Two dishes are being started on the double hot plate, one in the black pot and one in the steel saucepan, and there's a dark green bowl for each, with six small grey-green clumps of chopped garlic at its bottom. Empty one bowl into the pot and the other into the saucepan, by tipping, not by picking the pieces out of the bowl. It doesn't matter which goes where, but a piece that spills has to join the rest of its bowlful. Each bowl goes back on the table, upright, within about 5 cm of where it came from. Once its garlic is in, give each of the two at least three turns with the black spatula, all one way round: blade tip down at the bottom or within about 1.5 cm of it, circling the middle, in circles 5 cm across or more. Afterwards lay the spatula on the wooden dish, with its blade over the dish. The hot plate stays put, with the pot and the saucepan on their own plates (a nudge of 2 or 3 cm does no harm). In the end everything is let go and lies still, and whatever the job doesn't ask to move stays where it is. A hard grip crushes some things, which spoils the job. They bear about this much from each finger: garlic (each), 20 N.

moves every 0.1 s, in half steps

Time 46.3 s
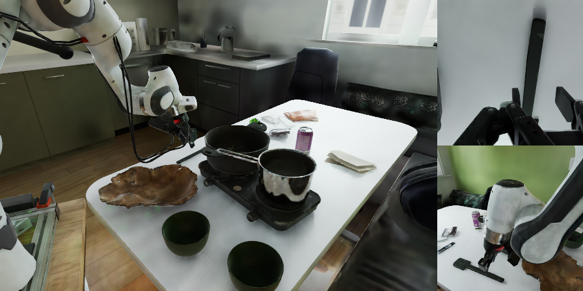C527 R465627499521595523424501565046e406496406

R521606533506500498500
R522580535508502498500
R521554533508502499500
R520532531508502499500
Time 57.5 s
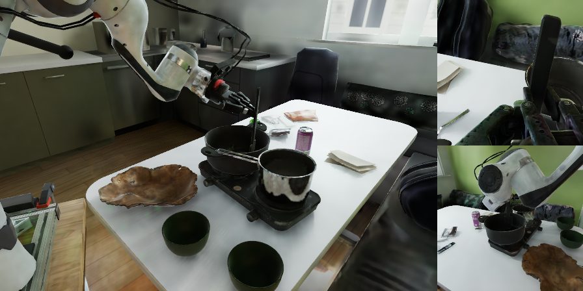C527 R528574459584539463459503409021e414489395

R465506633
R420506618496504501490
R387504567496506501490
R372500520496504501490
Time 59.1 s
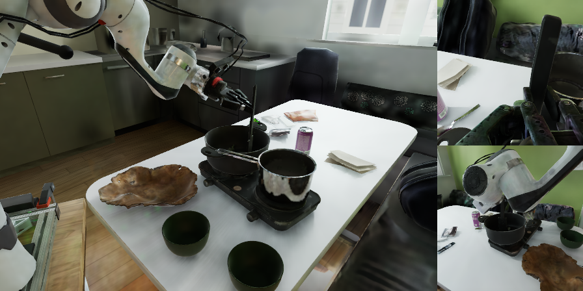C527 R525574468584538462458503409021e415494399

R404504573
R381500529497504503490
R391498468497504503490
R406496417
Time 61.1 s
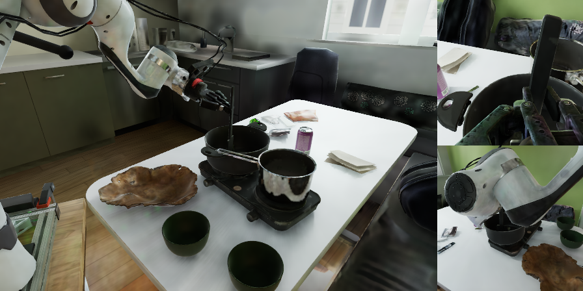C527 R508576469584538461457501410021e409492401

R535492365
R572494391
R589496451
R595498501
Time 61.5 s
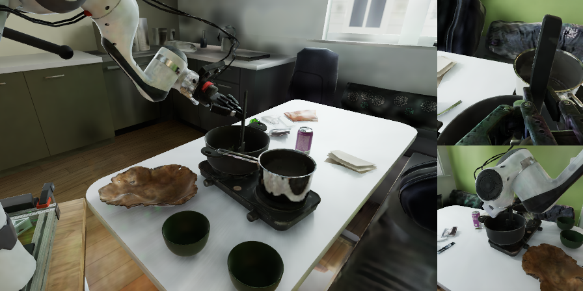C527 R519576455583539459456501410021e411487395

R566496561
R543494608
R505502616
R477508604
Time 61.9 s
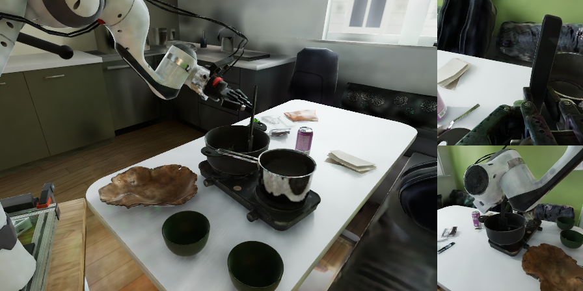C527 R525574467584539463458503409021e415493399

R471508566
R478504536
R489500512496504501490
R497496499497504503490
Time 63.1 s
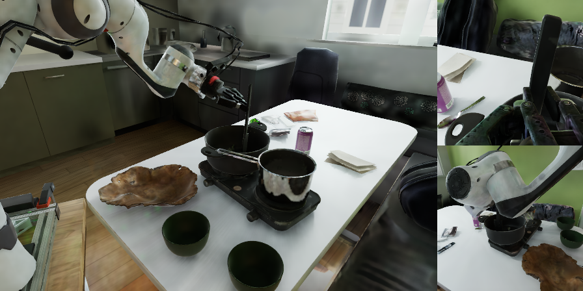C527 R522575473583539461457501410021e414498404

hold
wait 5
R500492500
R500486500
R501460497
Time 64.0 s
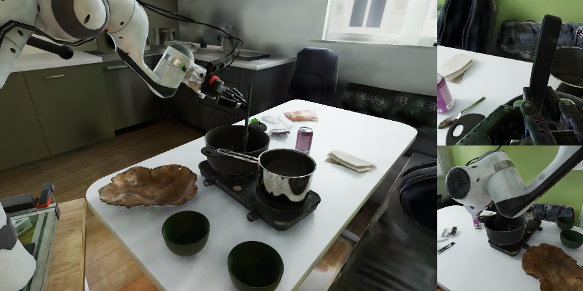C527 R523574473583539461457501410021e414498404

R500438494
R509394474498502501490
R515360455499504503490
R533344414501508502490
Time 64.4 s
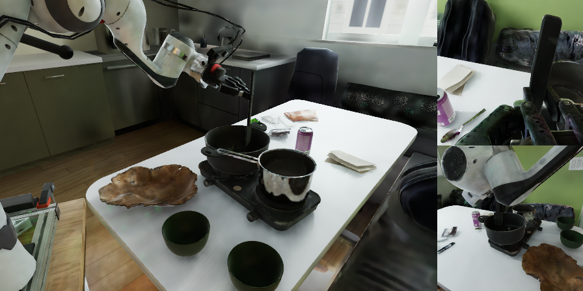C527 R525561471583538459455502411021e413494401

R548346382501510504490
R563382343501514504490
R571420316502516506490
R571474303502516506490
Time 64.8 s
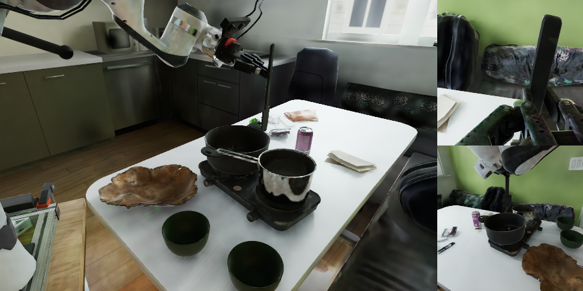C527 R537540450579537451446503416021e414485391

R572512305502514506490
R567558315502510506490
R562588325501510504490
R548622355503508501490
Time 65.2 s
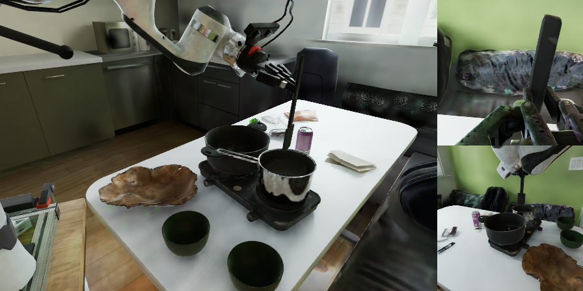C527 R550547422572539443438501422021e418482384

R537642379502504499490
R522638424
R511628457499498498490
R503600482
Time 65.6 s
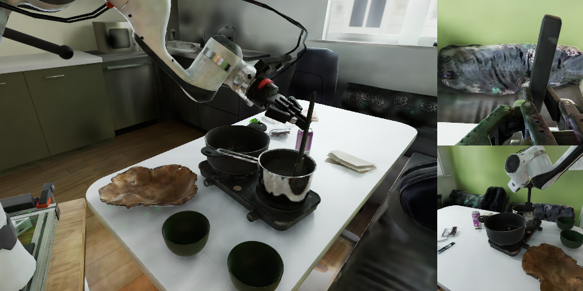C527 R554566408569539439435499424021e423485383

R501576497
R503550501503494497490
R503532503503494497490
R503518503504494499490
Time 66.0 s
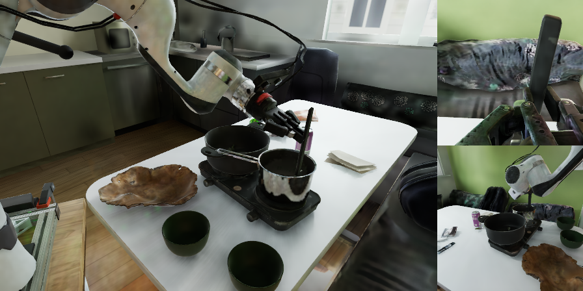C527 R553574408569539439434499425021e425488385

R503510503504494499490
R503506503504494499490
R503506503504494499490
R503506503504494499490
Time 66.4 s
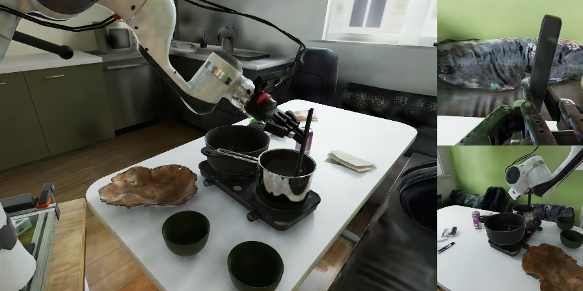C527 R554574408570539440435499424021e425489385

R502506499504494499490
R501506496
R498504492
R494502495
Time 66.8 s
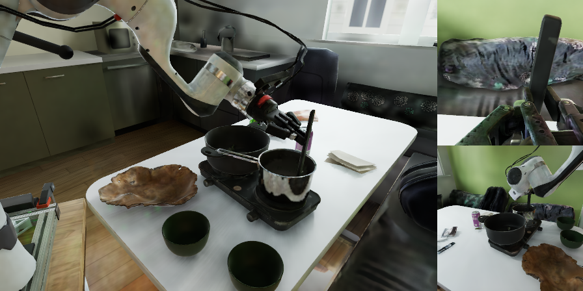C527 R555576408571539442436501423021e425488385

R493498498
R492494501
R494494500
R494494502
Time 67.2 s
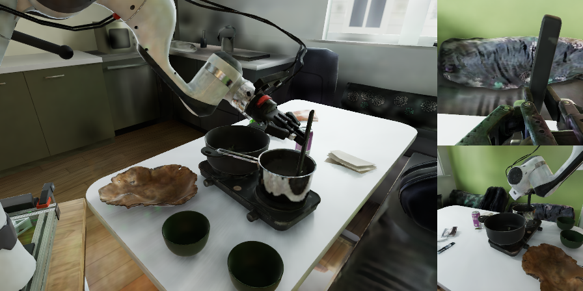C527 R554575408571539442437501423021e425488385

R497498499
R499500498
hold
hold
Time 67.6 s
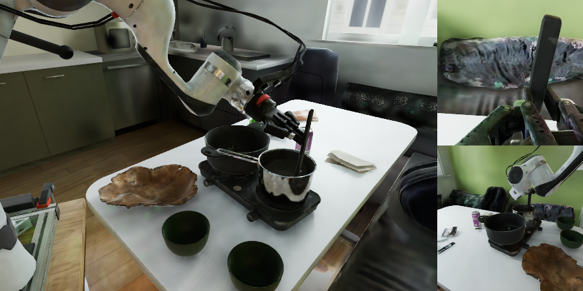C527 R554575408571539442437501423021e425488385

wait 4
R521502521
R539506538
R543504576
R543506608
R505508616
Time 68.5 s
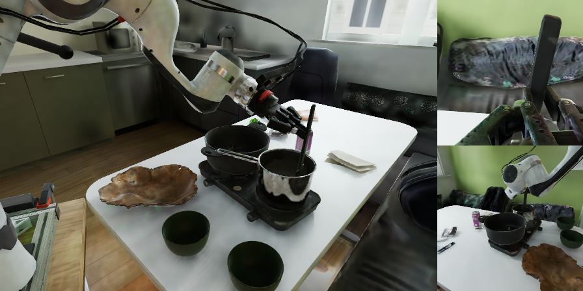C527 R557574417573540444438503421021e426491387

R471508612496506501490
R432508576494506502490
R408504542494506502490
R408504487496506501490
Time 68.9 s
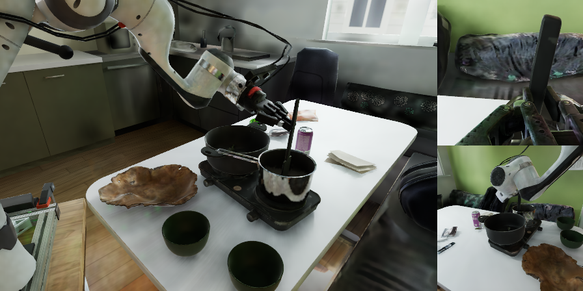C527 R549574429573538444439502421021e424493391

R410506441499506503490
R439508402499506503490
R470506379
R518502393
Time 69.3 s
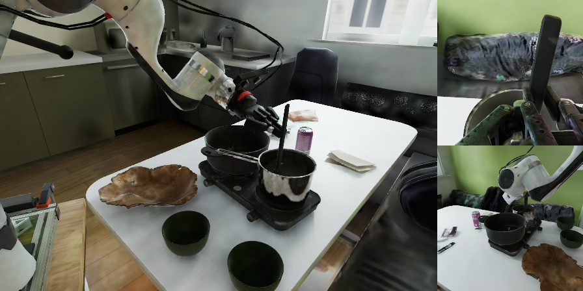C527 R542576418572538441436500423021e421487388

R556502413
R583500463
R594500506
R580498560
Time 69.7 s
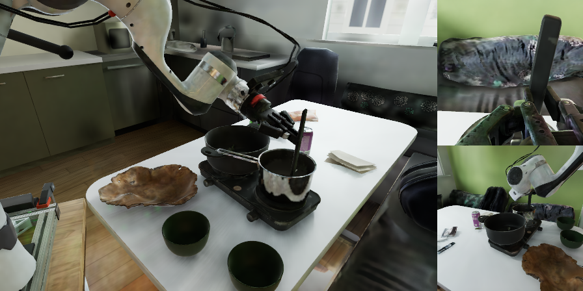C527 R552575410571539442436502423021e424487385

R566500601
R523508617
R484508614
R442508581497504503490
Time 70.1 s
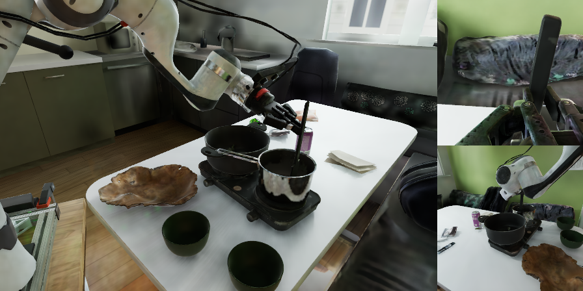C527 R554574424573539444438503421021e426493390

R415504548495506504490
R412504493497506503490
R412504446497506503490
R440504404499506503490
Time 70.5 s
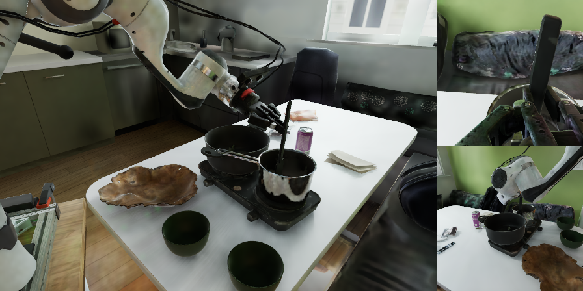C527 R544576427572539443438501422021e422491391

R469498382
R516496392
R554498412
R580500460
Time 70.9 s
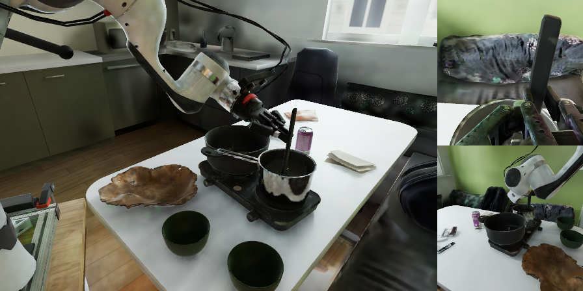C527 R546576412571539441436501423021e422486386

R593500502
R581498558
R569500598
R524506616
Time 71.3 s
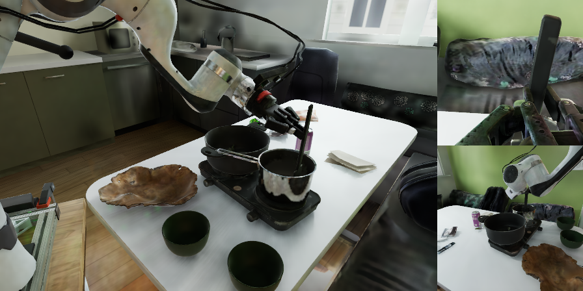C527 R556574416572539444438503422021e425490387

R486510616
R445508583494504502490
R416504552494506502490
R411504497496506501490
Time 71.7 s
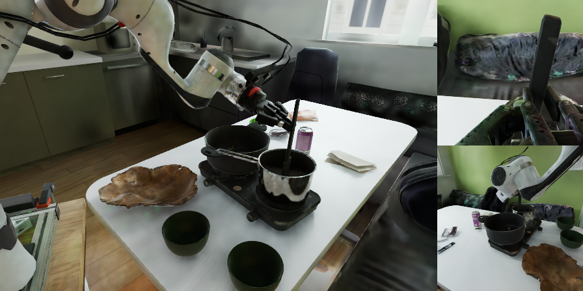C527 R549575429573539444439502421021e424493391

R410504449499506503490
R439504406499506503490
R469498382
R516496392
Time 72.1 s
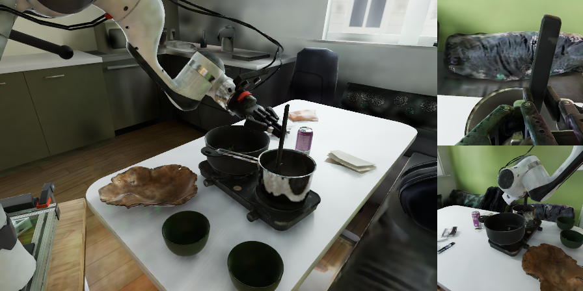C527 R542576419572538442437500423021e421488388

R553500410
R578500456
R594500497
R582498554
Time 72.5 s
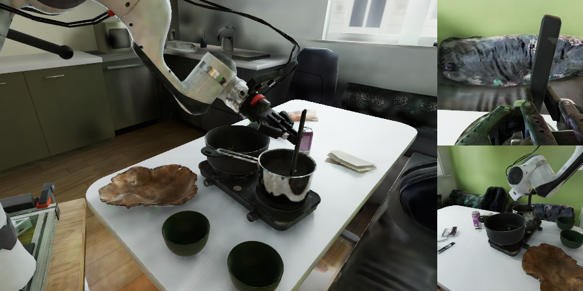C527 R551575410571539442436502423021e423487385

R570500595
R538508607
R511514599
R500512567496504501490
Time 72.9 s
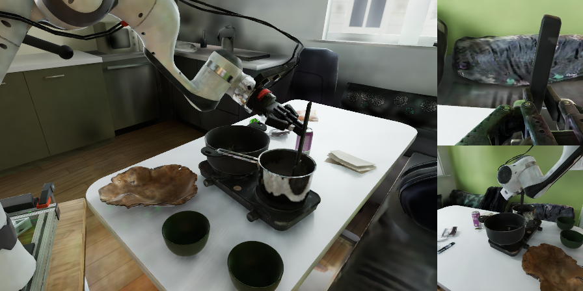C527 R556575422573539444438503421021e427493389

R500510540494506502490
R504506518495506504490
R506504506495506504490
R506504505497506503490
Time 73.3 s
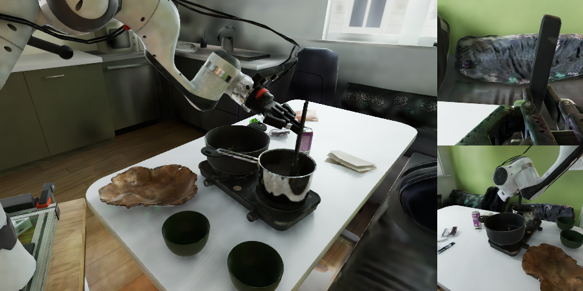C527 R556575425573539444438503421021e427496391

R503504503497506503490
R504504505
R504502505
R504500505
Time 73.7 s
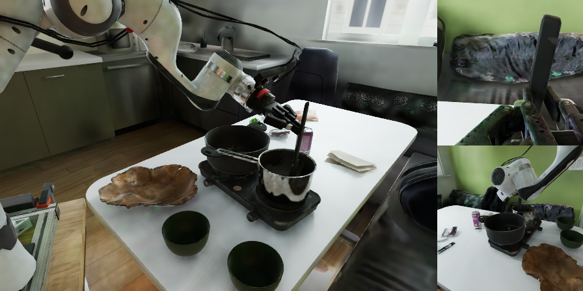C527 R556576426571540442436501423021e428497392

R501498504
hold
R497496499
R497496497
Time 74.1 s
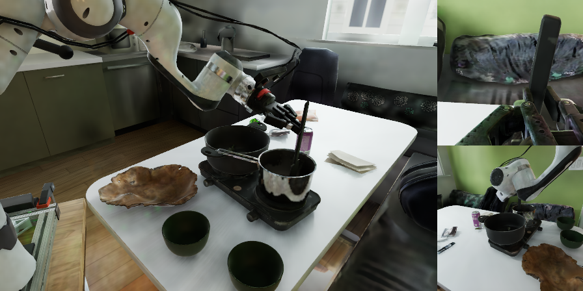C527 R557576426571539442436501423021e428498393

R499498496
hold
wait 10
R496494499
R496488499
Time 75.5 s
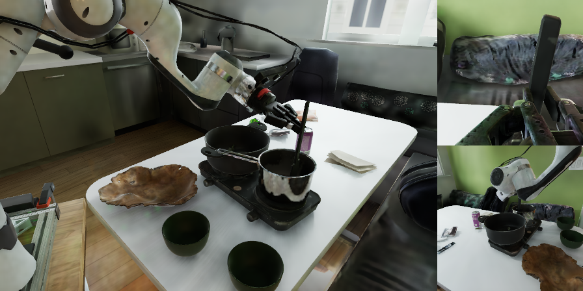C527 R557575426571539442436501423021e428498393

R495468497
R493450498
R480414490501500508490
R467384483502500514490
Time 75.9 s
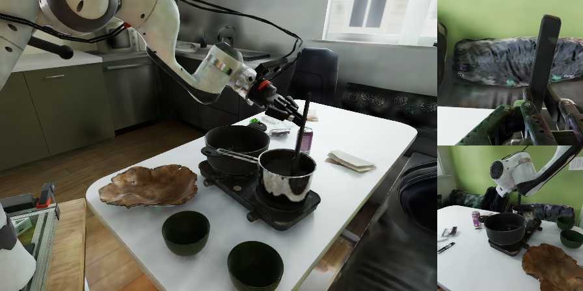C527 R557567426571540442436501423021e426494391

R435368474510500526490
R407364471518500536490
R373396469528500548490
R350428470536500554490
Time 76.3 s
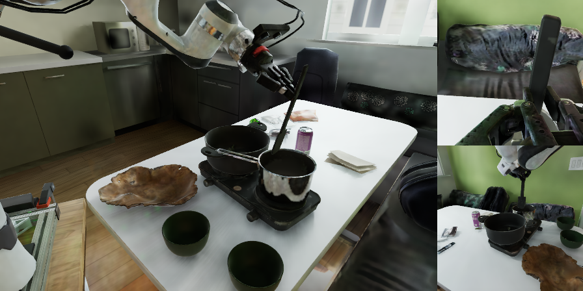C527 R545548424561558446435498424021e418481381

R334480473542500558490
R326518476544500557490
R329556477543500556490
R334580480544498551490
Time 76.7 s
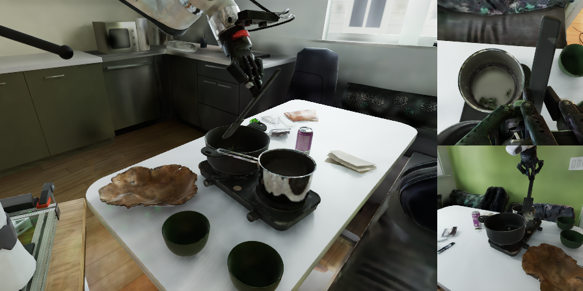C527 R520550422538584462435495424021e407470368

R343602483542498545490
R350612485541498544490
R357620485540498540490
R361624486539498538490
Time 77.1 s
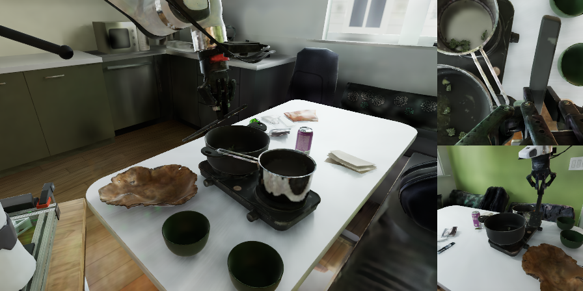C527 R497567421515597481436495424021e399465360

R367628486538500534490
R372632486536500533490
R378636486534500529490
R384640486532500528490
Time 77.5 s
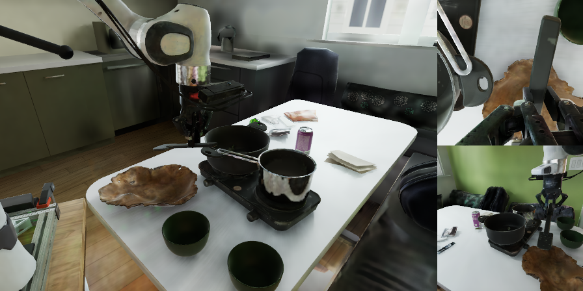C527 R476588420495600499436496423021e396464357

R395646485531500526490
R401650487529500526490
R423648489526500521490
R439644494520500517490
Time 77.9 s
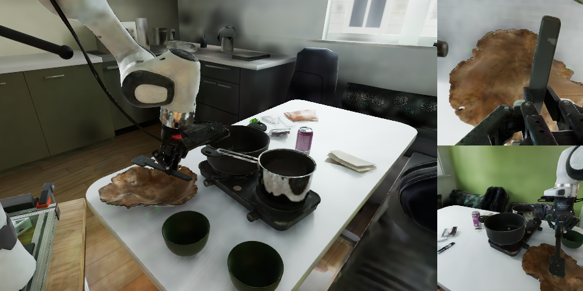C527 R459609418480597514436498423021e400465360

R462624500514498510490
R478604505508498506490
R495582506505498503490
R504568507
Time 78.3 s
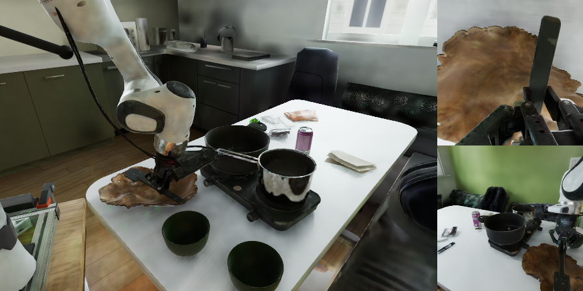C527 R453624417475595518436498423021e407469367

R513550506
R518540509
R521524512
R521510514
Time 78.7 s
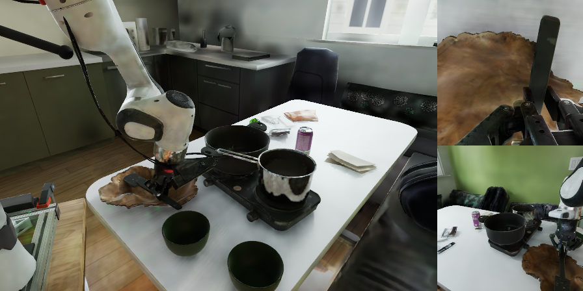C527 R452628416475595519436498423021e410471369

R519508515504500499525
R519508513502500499525
R519510513502500499525
R518510511502500499517
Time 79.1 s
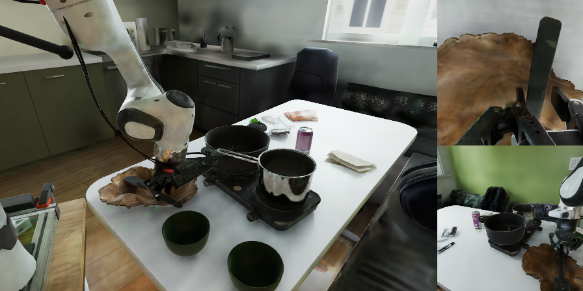C527 R452628417475595519436499423041e410471369

R518510511502500499509
R518510509
R515510508
R512510505
